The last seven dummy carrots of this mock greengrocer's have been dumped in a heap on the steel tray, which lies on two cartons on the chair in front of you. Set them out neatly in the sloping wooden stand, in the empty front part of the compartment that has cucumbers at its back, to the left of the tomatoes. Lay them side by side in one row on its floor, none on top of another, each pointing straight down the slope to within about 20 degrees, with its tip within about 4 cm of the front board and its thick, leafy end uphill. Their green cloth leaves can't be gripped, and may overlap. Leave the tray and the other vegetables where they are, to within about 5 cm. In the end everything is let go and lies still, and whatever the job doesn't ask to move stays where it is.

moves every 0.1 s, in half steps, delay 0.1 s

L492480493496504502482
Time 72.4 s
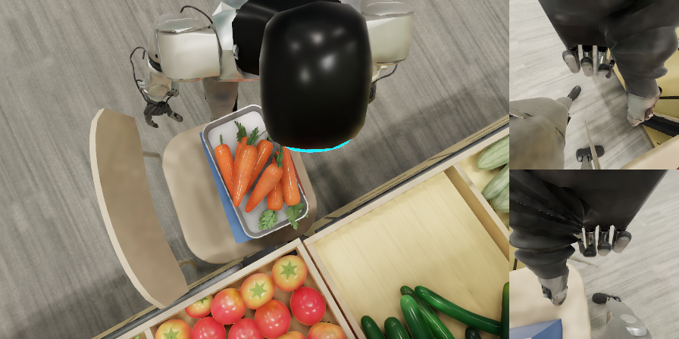C583 R443753318557578475582443508072e461668334 L564756331434571474572569505073e556669344

L487460489492508505482
L474436472477526512491
L465426453462540519500
L458424447454552523500
L452426446452554525500
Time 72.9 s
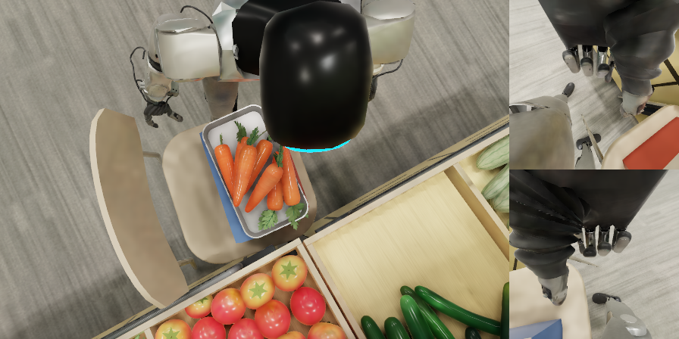C583 R443753318557578475582443508072e461668334 L560745329425562477566574486057e556662351

L448432450452556525500
L447434452452556523500
L449438456452558521500
L449442460455558519500
L447446460455560519500
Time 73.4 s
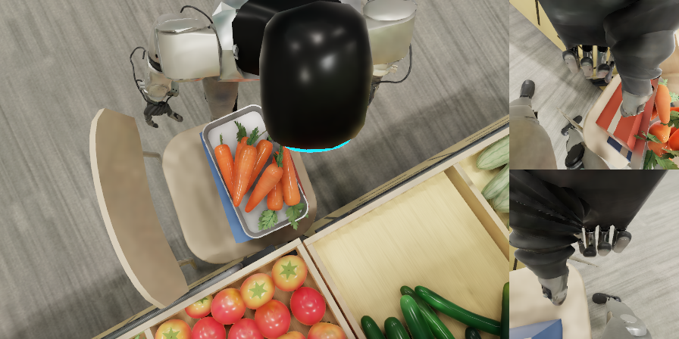C583 R443753318557578475582443508072e461668334 L550732319410543493538569439057e562659352

L447448460455560517500
L447450462455562515500
L446452464455562513500
L446454464455562509500
L445454462455562509500
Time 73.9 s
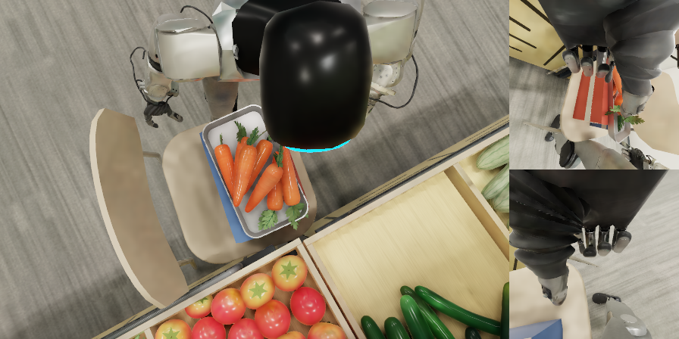C583 R443753318557578475582443508072e461668334 L540722310409536521498546411057e568662345

L445454460454564505500
L445456458454564505500
L445458460454564501500
L445460460454564499500
L445462460454564497500
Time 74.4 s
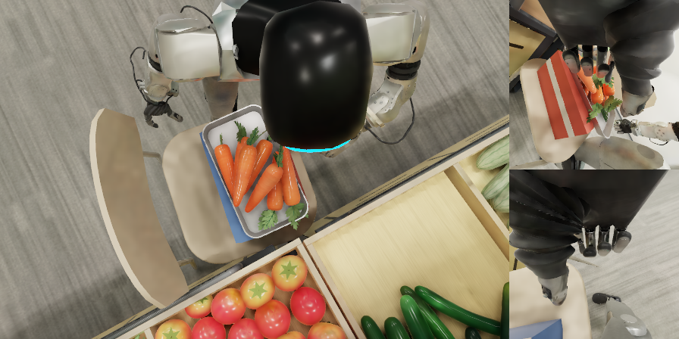C583 R443753318557578475582443508072e461668334 L529714300425546547455516412057e571667335

L447464458454564495500
L447466460455562491500
L445466460453562489500
L445470458453560487500
L443472456453560485500
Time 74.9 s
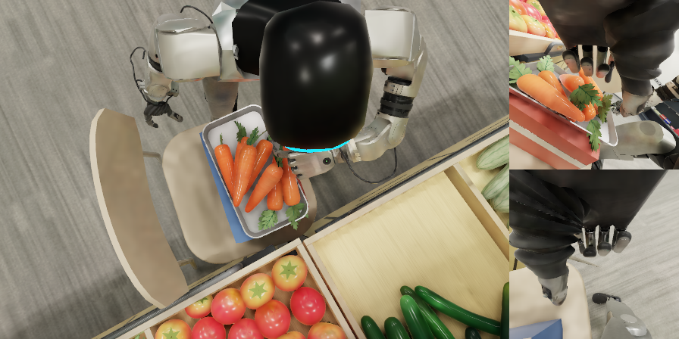C583 R443753318557578475582443508072e461668334 L517707291454568558419496441057e571672320

L443474456455560481500
L443476456453558479500
L443480456454556477500
L445486456454556475500
L445494454454554471500
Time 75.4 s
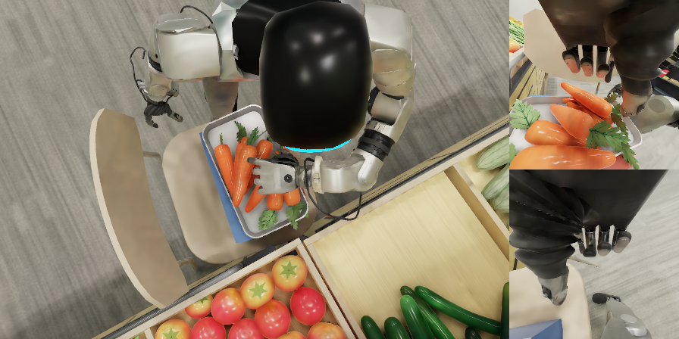C583 R443753318557578475582443508072e461668334 L506704281491590543402498483057e563673300

L445498454454552471500
L444508450452550468500
L446518446452548464500
L453524452464534473500
L465528459475520482500
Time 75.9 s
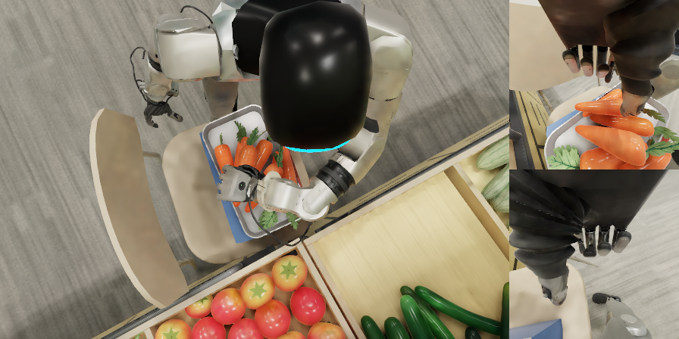C583 R443753318557578475582443508072e461668334 L493706271523597509404521517057e547666282

L480516472488508493500
L485500483492506499500
L491488487494502504500
L487482487494502506500
L485480487494502506500
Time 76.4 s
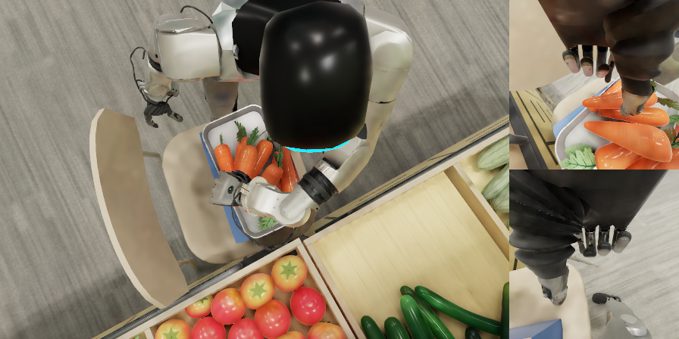C583 R443753318557578475582443508072e461668334 L492711268531595503407530521057e540662278

L485480487494502506500
L489484491496502506500
L492488495
L494492498
L498496498
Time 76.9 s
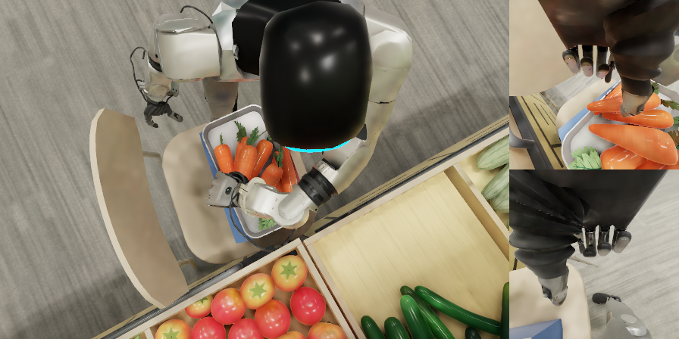C583 R443753318557578475582443508072e461668334 L490709267529596500407529522057e540662278

hold
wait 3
L496506504
L492514505498498500500
L494514504
L500522502
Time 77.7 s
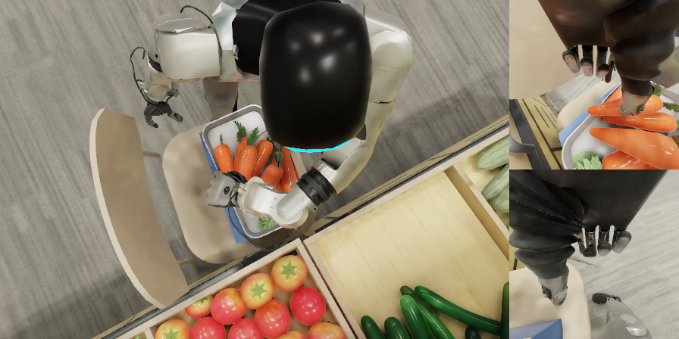C583 R443753318557578475582443508072e461668334 L489709267528596499406527521057e539662278

L500524504496498498500
L500522504
L502522502
L500522502
L502522502
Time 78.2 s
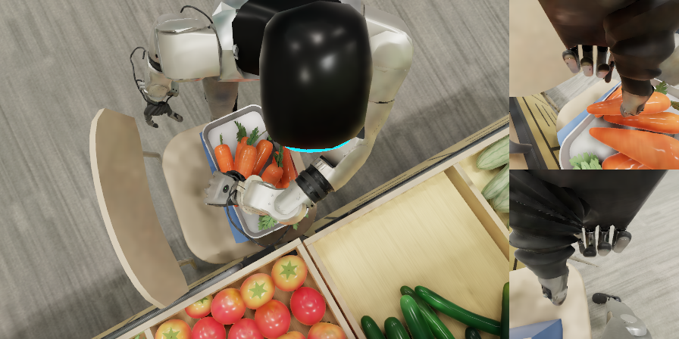C583 R443753318557578475582443508072e461668334 L488712268527596498406527520057e539663279

L506522502
L506524500
L506522500
L510524501
L508524501498498498500
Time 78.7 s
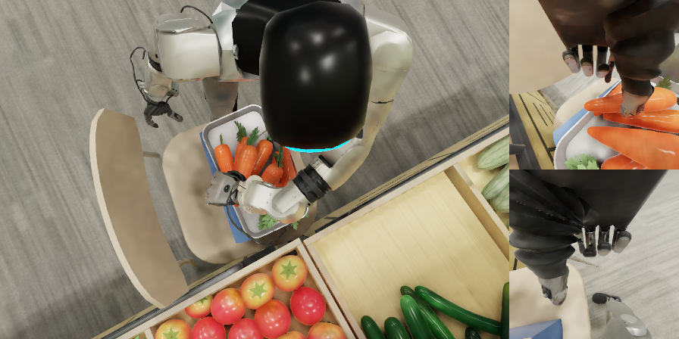C583 R443753318557578475582443508072e461668334 L489716268527596498406527520057e538663279

L508522501
L510524499
L512526499
L512522499
L508518501
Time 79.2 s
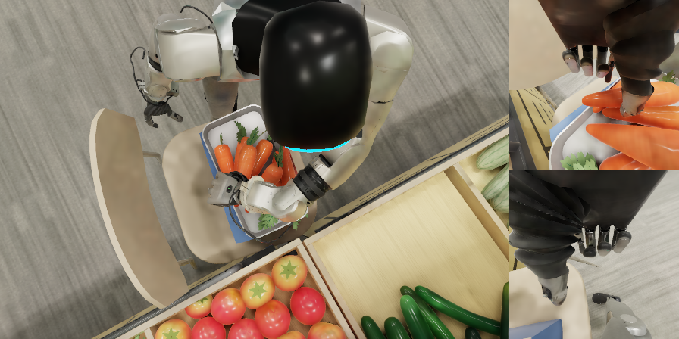C583 R443753318557578475582443508072e461668334 L490719268527596499405527519057e538663280

L508516501
L506514500498502498460
L506510500498502498460
L504508500498502496478
L504506500
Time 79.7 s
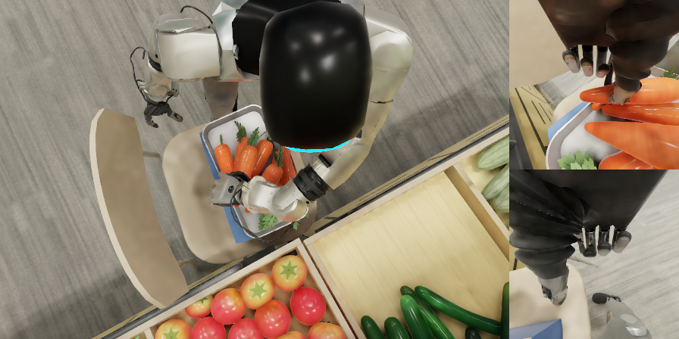C583 R443753318557578475582443508072e461668334 L490721268527596499406527519019e538663280

L504508498
L506506498
L504506498
L504504500
hold
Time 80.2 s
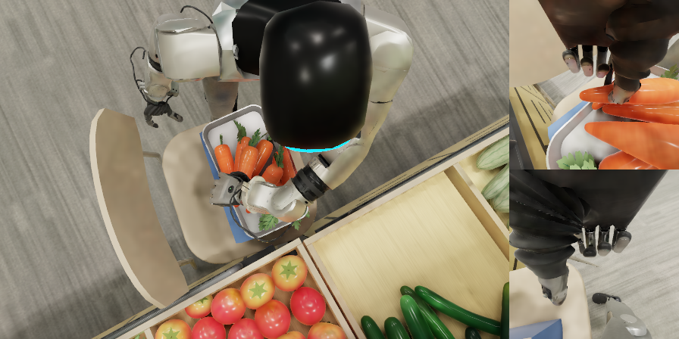C583 R443753318557578475582443508072e461668334 L490721268528596498406528519018e538663280

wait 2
L502484504
L501466508
L501452508515502511500
L500446504530504522500
L510450503541494539500
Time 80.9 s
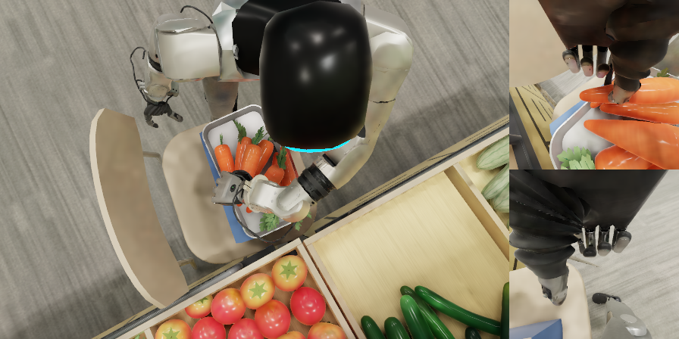C583 R443753318557578475582443508072e461668334 L492717268528596500406528521018e542664280

L522454506544480551500
L528454504542468561500
L522448500535462567500
L520448495531458566500
L525450490527454564500
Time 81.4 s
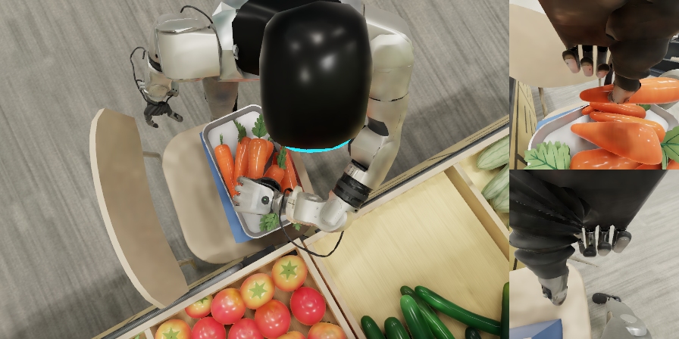C583 R443753318557578475582443508072e461668334 L500711269491595529401489505018e553664281

L531452486526450562500
L533454484526448562500
L536456479524446558500
L538460477524444556500
L546466475526440552500
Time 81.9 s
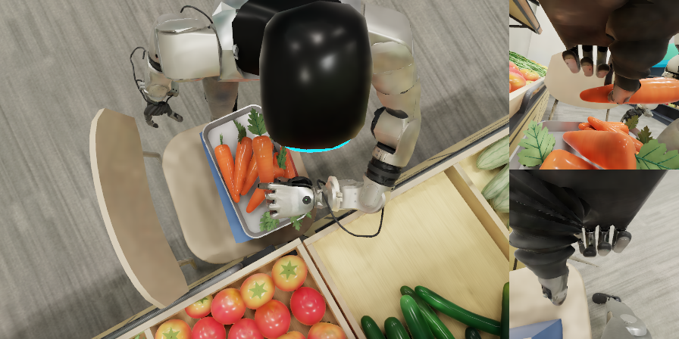C583 R443753318557578475582443508072e461668334 L507704269443574535419454465018e565668291

L548468473526438550500
L552472472527438548500
L554474470527436546500
L558478470529436542500
L558478472531436542500
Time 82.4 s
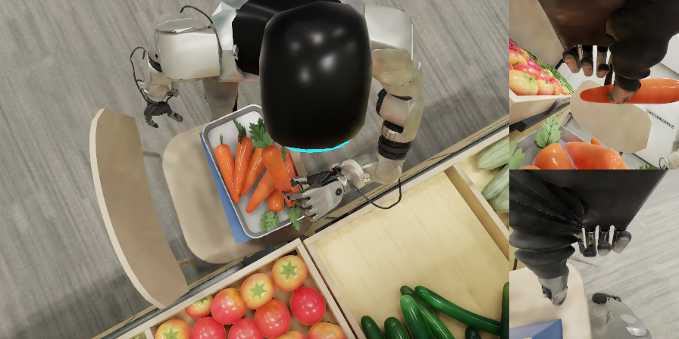C583 R443753318557578475582443508072e461668334 L517701266412544515460445426018e568672302

L560480470531436540500
L562482470533436539500
L562484468534436535500
L565484465536436533500
L567488465538436529500
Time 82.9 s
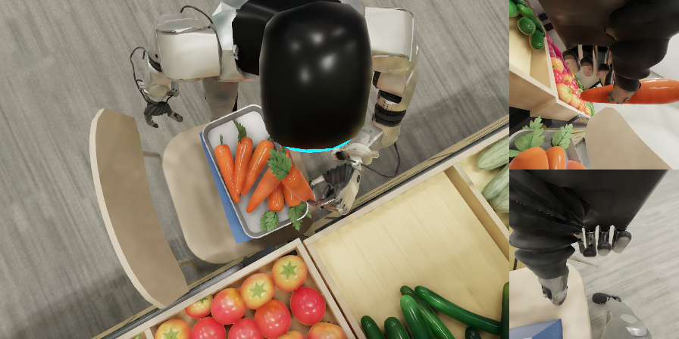C583 R443753318557578475582443508072e461668334 L529699262404521480512465407017e568674317

L567490465540438529500
L567494465544440525500
L567498467546442523500
L566502469551446522500
L564506469553448520500
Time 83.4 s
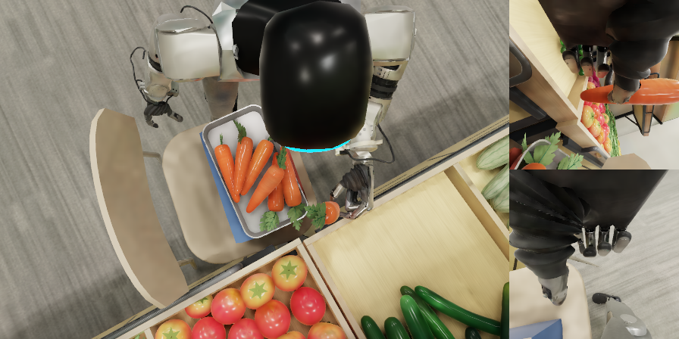C583 R443753318557578475582443508072e461668334 L542699255418517445556500417017e566672331

L564510469557450518500
L562516472559452516500
L564522475563456515500
L562526474565458513500
L562534476568460509500
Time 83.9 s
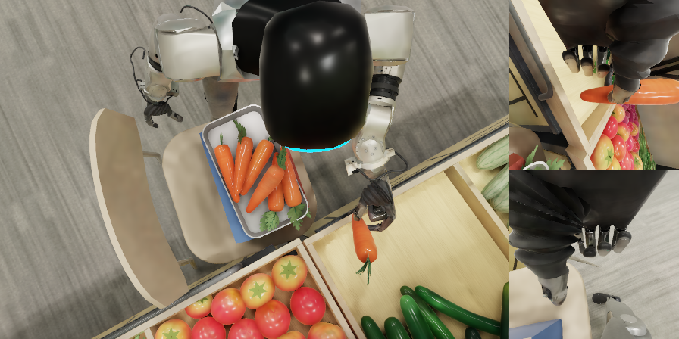C583 R443753318557578475582443508072e461668334 L556701246439535429578537450017e564673328

L561542482570460507500
L559550486572460505500
L557558492574458503500
L544562497570454497500
L536564503569450491500
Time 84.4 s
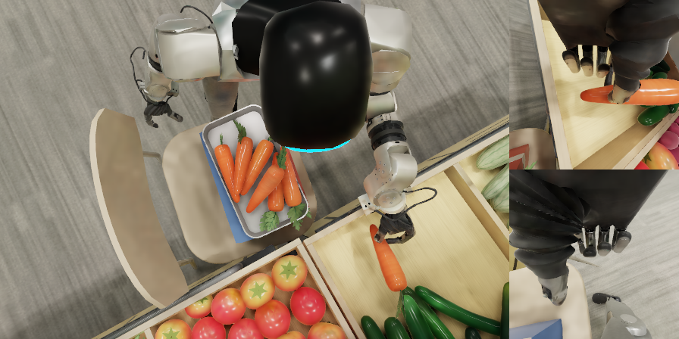C583 R443753318557578475582443508072e461668334 L567707237457563435584554497017e558676303

L525556512555454484500
L521544518544460477500
L517542513523476482500
L518542501511490487500
L516534495503498492500
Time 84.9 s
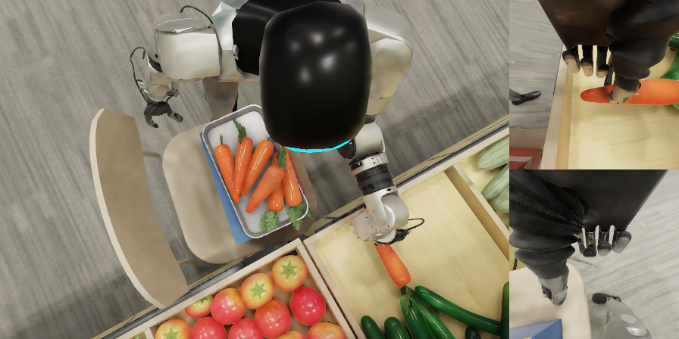C583 R443753318557578475582443508072e461668334 L570718238479584450582543537017e548670286

L509522491498502494500
L505508490498502494500
L507498490496502494500
L507494492498502494500
L509492493498502494500
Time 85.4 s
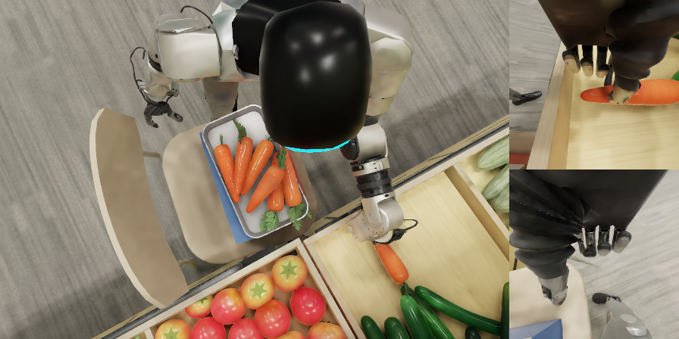C583 R443753318557578475582443508072e461668334 L570723239480585451582542538017e550669286

L509492493498502494500
L507492492498502494500
L504494494
L504496496
hold
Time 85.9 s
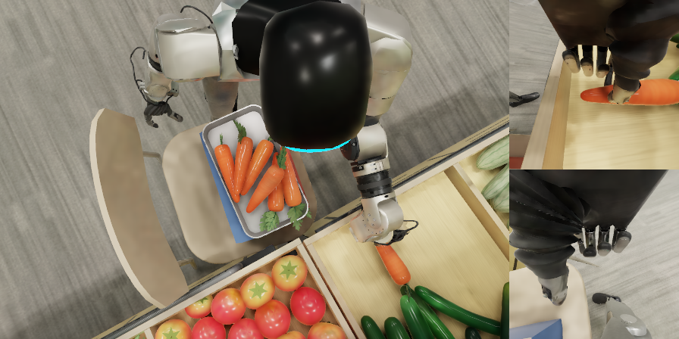C583 R443753318557578475582443508072e461668334 L571722238481585451583540538017e550669285

hold
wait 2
L504506502502502498500
L508512505502504496500
L508512505502504496500
L506514504502504496500
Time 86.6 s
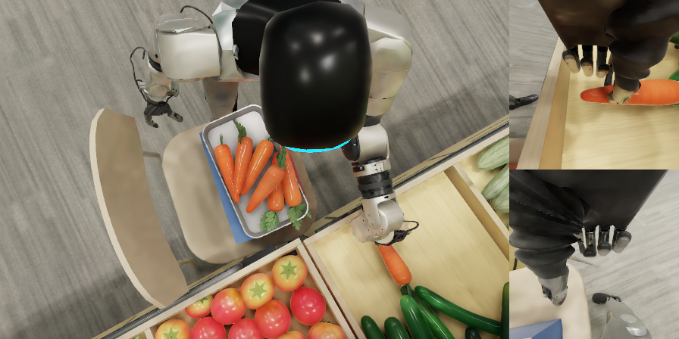C583 R443753318557578475582443508072e461668334 L572723238482586451585538537017e550669285

L507520509504504496500
L505516508
L506516504
L504516502502502498500
L504518502
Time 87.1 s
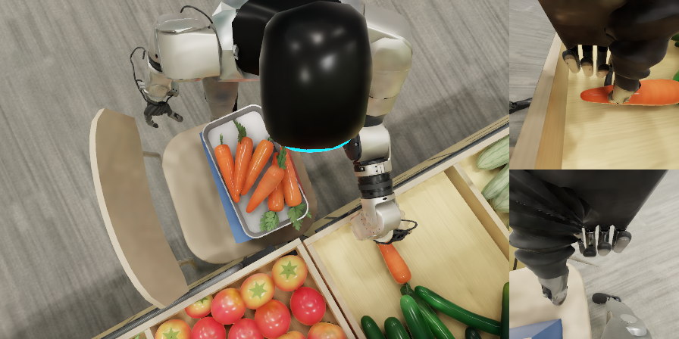C583 R443753318557578475582443508072e461668334 L574725239483587453586536535017e551669285

L500516500
L500510500
L500506502
L500504502
hold
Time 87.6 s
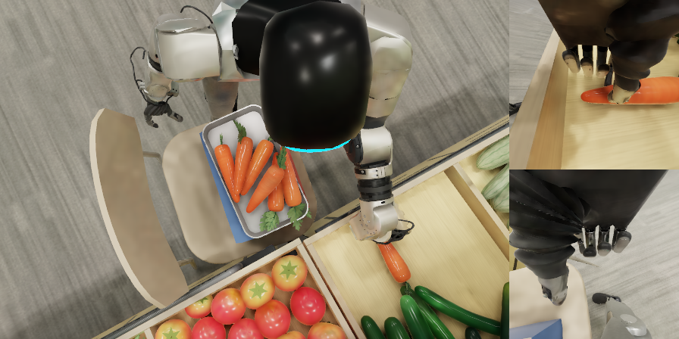C583 R443753318557578475582443508072e461668334 L574727239484587454587534535017e552668284

hold
hold
hold
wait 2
L502500502500500500511
L506500504500500500511
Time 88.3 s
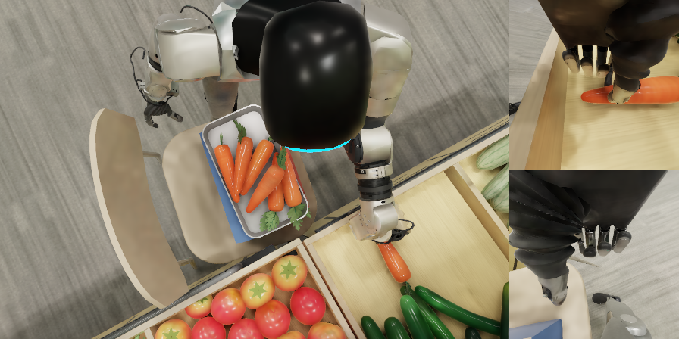C583 R443753318557578475582443508072e461668334 L574728239484587454587535535017e552668284

L506500502500500500518
L504498500500500500515
L504490498498500500509
L502482500
L500460498
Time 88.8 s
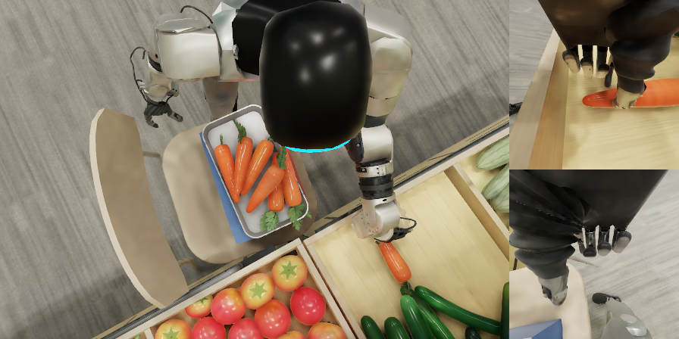C583 R443753318557578475582443508072e461668334 L575727239484587454587535535034e552669285

L496442498
L484438505491502485500
L477442514484506469500
L470448520472512450500
L477444514462516437500
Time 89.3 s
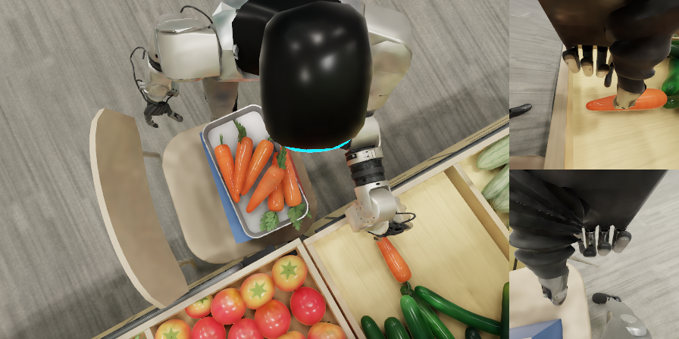C583 R443753318557578475582443508072e461668334 L572719242491587451591527531034e548673292

L469448512457524433510
L463450507455528433510
L459456509457534435506
L455462511458538437500
L455472517464544439500
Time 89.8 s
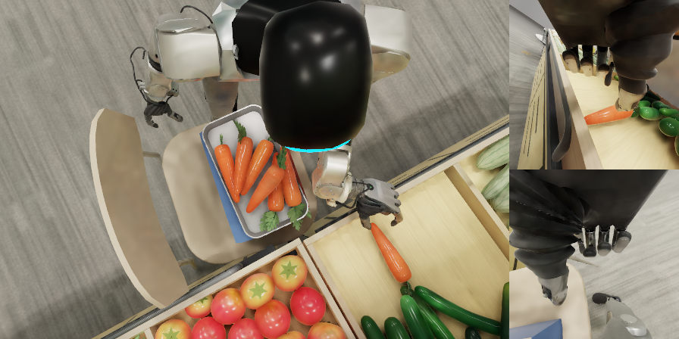C583 R443753318557578475582443508072e461668334 L567711248518567428598486512041e544678311

L454476523468546442500e502500548
L454480525472550444500e507498541
L454482527474552444500
L458486527478558444500
L455492533484558447500
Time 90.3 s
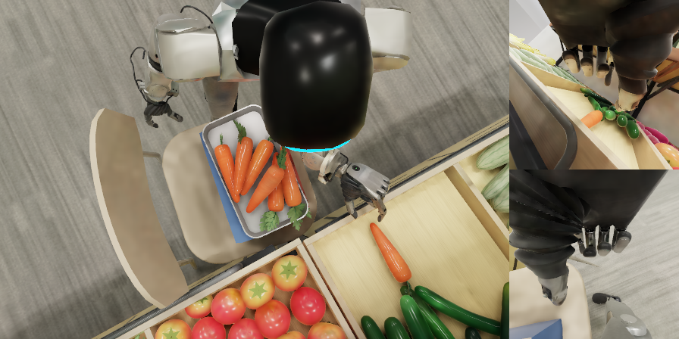C583 R443753318557578475582443508072e461668334 L559706252513542410582445486041e547678320

L455496537490560449500e528496522
L455498537492560449500e520494526
L459498535496560452500
L463500535498560450500
L463502535503562452500
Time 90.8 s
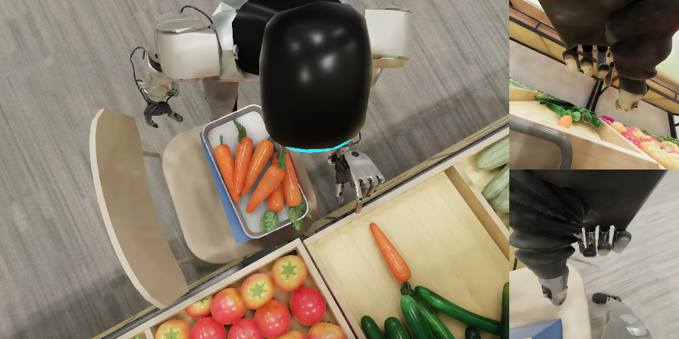C583 R443753318557578475582443508072e461668334 L550705258485536408542418461041e555677324

L457502535505562454500
L457504535509562457500
L461504535511560457500
L461506535515560457500
L461506535517560459500
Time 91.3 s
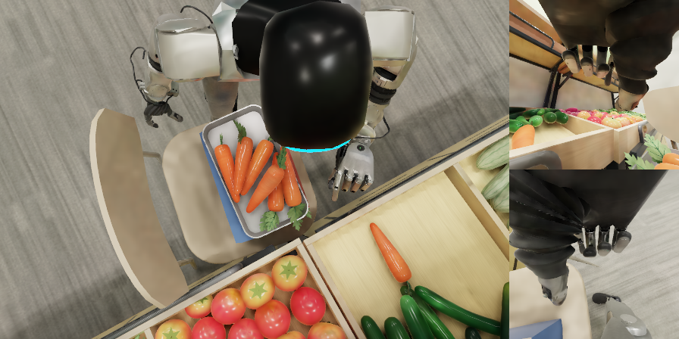C583 R443753318557578475582443508072e461668334 L542706265459551425488415448041e568672326

L461506533519560459500
L461508533523560460500e547466493
L461512533525558462500e539468485
L461512533525558462500
L466516532527556460500
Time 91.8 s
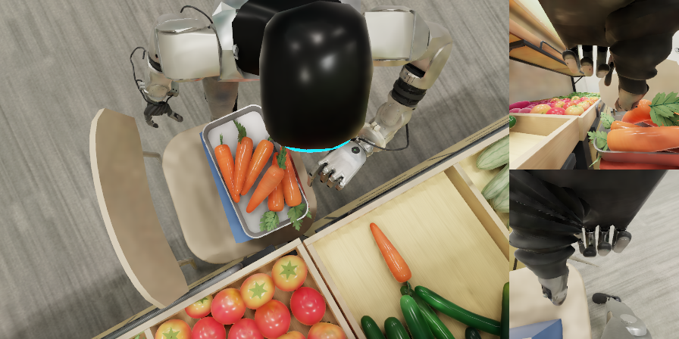C583 R443753318557578475582443508072e461668334 L533708272451576458439435453041e579665323

L461520535531556460500
L461528537533554462500
L461536541535554462500
L469538538528540472500
L475538534521526482500
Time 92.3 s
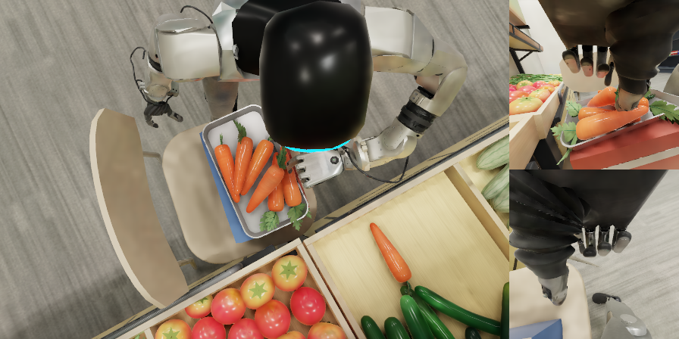C583 R443753318557578475582443508072e461668334 L525714278467594494408467477042e582663311

L490528521513510491500
L495512508506502498500
hold
L498496494500494504500
L499494492500494504500
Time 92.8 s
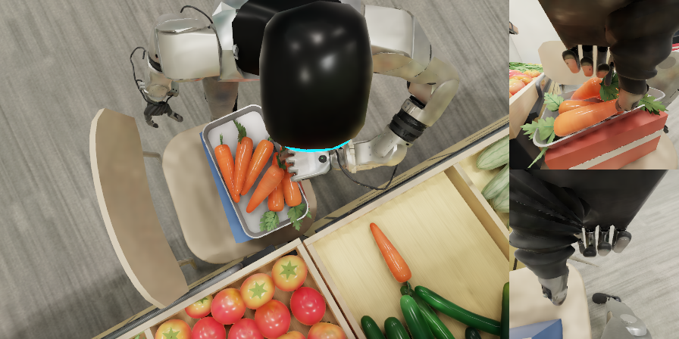C583 R443753318557578475582443508072e461668334 L523719283474597504404475484042e580665308

L499494492500494504500
L497494492
L498494494
L498496496
hold
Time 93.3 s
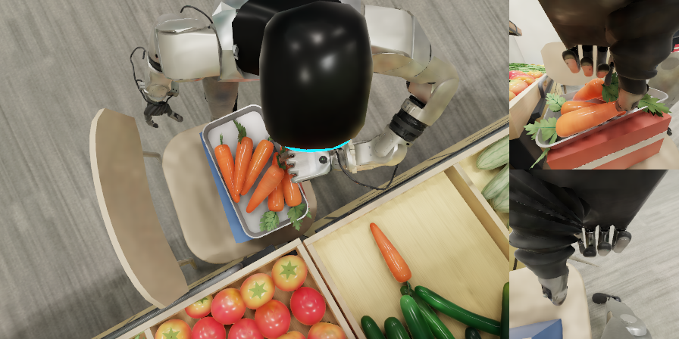C583 R443753318557578475582443508072e461668334 L522718282473596503405474483042e580665308

hold
hold
L504508500500498504505
L506516500499498508505
L506518502
L506522504500500502500
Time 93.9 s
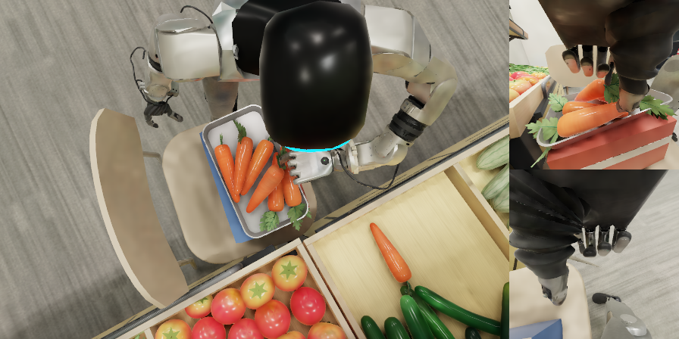C583 R443753318557578475582443508072e461668334 L523719281469595503407470480044e579665308

L502522502498500502500
L502520502
L500520504
L498522504498502500500
L496518504
